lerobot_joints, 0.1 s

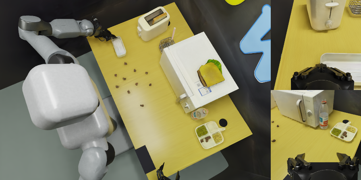R joints 58 -53 -85 113 30 -24 -68, 279 -439 231, 60 45 -66, 58 -82 -4, 89. L joints 119 -24 -53 -92 -61 11 11, 346 542 43, 67 -8 -74, -9 -100 3, 1. Camera 163 -211 1361, 10 23 -97, 91 -42 0
{"right_j1.pos": 57.5, "right_j2.pos": -52.9, "right_j3.pos": -85.5, "right_j4.pos": 113.3, "right_j5.pos": 29.9, "right_j6.pos": -24.2, "right_j7.pos": -68.1, "right_grip.pos": 100, "left_j1.pos": 118.9, "left_j2.pos": -23.9, "left_j3.pos": -52.7, "left_j4.pos": -91.9, "left_j5.pos": -61.4, "left_j6.pos": 10.5, "left_j7.pos": 11.1, "left_grip.pos": 2}

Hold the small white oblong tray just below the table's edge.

{"right_j1.pos": 55.4, "right_j2.pos": -51.5, "right_j3.pos": -84.7, "right_j4.pos": 113.3, "right_j5.pos": 31.6, "right_j6.pos": -24.0, "right_j7.pos": -67.4, "right_grip.pos": 100, "left_j1.pos": 116.8, "left_j2.pos": -22.1, "left_j3.pos": -50.2, "left_j4.pos": -90.8, "left_j5.pos": -61.2, "left_j6.pos": 9.7, "left_j7.pos": 12.1, "left_grip.pos": 0}
